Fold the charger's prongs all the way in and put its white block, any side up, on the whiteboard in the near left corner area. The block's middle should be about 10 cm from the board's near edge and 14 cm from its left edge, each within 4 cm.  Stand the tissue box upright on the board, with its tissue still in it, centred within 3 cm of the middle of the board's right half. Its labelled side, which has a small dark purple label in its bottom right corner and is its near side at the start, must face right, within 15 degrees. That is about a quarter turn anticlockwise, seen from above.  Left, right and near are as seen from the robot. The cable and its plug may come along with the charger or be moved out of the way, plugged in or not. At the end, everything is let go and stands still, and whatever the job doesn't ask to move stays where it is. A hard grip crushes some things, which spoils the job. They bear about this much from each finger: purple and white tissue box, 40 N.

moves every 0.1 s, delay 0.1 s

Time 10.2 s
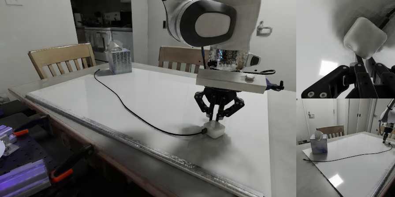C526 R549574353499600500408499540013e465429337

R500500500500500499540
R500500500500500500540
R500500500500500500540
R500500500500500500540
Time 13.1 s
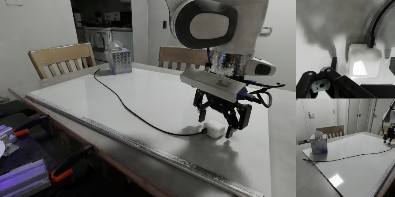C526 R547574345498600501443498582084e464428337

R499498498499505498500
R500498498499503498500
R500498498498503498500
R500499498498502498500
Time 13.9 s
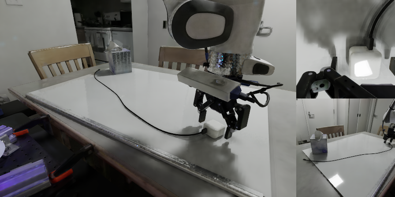C526 R546574344500600500448500585084e463428338

hold
hold
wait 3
R500500501500500500460
R500500501500500500460
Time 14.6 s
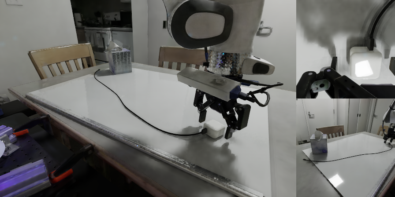C526 R546574344500600500448500585083e462428338

R500500501500500500460
R500500501500500500460
R500500501500500500460
R500500501500500500460
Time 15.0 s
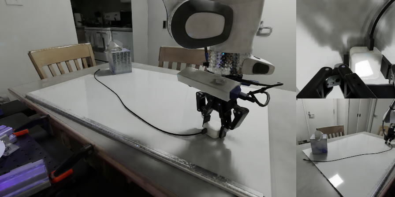C526 R546574344500600500448500585049e462428338

R500501500500500500460
R500501500500500500460
R500501500500500500460
hold
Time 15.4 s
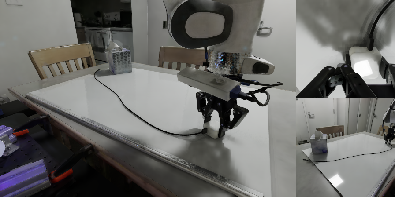C526 R546574344500600500448500585046e462427338

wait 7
R503480489500508500490
R506459478500515500490
R508439467500521500490
R505426462501524502490
R501420461501524502490
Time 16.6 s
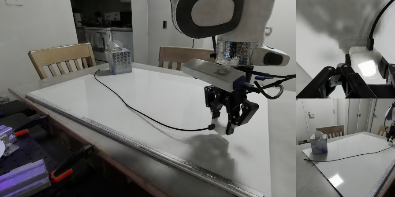C526 R550565338502600500461501592046e460424336

R498421461500525503490
R496423462500525503490
R496425462500525503490
R497427463499525503490
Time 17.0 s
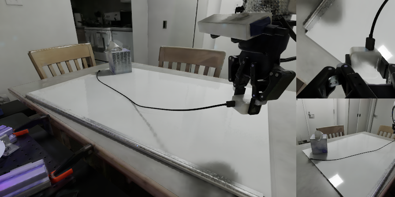C526 R553545328502600501484499599046e452415329

R499426462499525503490
R497430467499525502490
R495434470499526502490
R488443479498526502490
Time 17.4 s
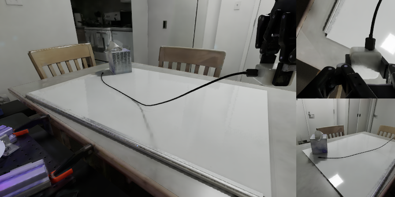C526 R554523316502600502513498599046e444408320

R482451485498526503490
R471463498498522503490
R461473507498517502490
R454481512498513502490
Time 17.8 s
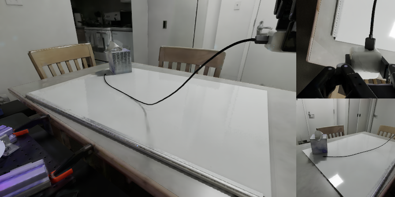C526 R551510313502600501538498593046e436404313

R450491518499510502490
R449498520500508501490
R450503523500506501490
R462503517500504500490
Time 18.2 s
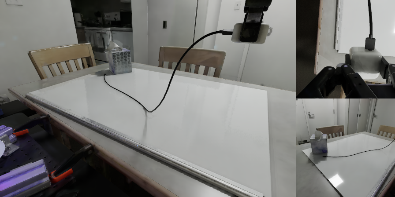C526 R538509319500600500548500588046e427401306

R466505518500503499490
R467507518499504498490
R464509520499504498490
R471506516499503498490
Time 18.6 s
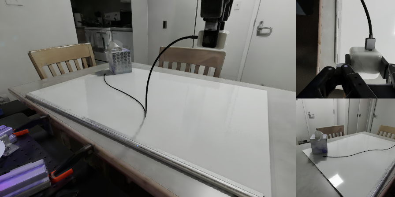C526 R528512326499600501551500586046e421400300

R470506516499503498490
R469507516499504498490
R466509519499505498490
R473506514499504498490
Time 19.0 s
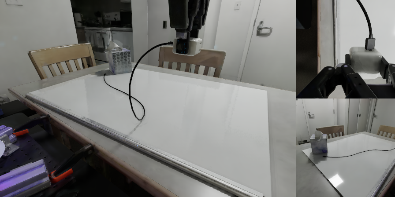C526 R518516333499600501555500584046e416400297

R472506515499504498490
R471507516499504498490
R467509519498504498490
R474507514498503498490
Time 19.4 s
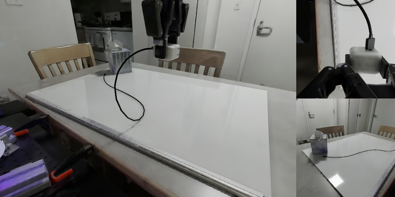C526 R509520340499600502558499581046e413400295

R473507514498503498490
R473508515499504498490
R469509519499505498490
R475507515499504498490
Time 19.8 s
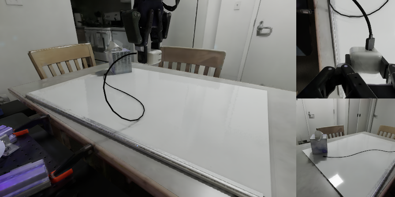C526 R500524347499600501561500579046e410400294

R473507517499503498490
R472508518499504499490
R468509521499504499490
R475507517499504499490
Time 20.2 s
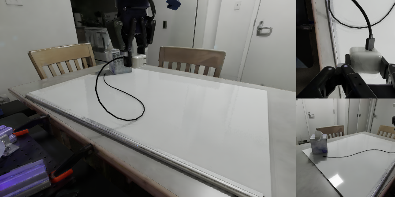C526 R491528353499600500564500577046e409400294

R474507519500504499490
R472508521500505499490
R467510525501505499490
R473507521501504500490
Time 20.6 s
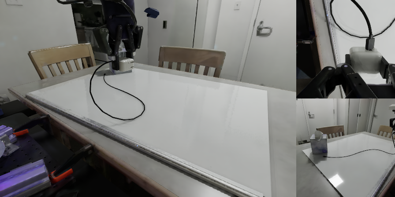C526 R482531359500600499566500575046e408400294

R472508521501504500490
R471509522501505500490
R467511526501506500490
R473509522500505500490
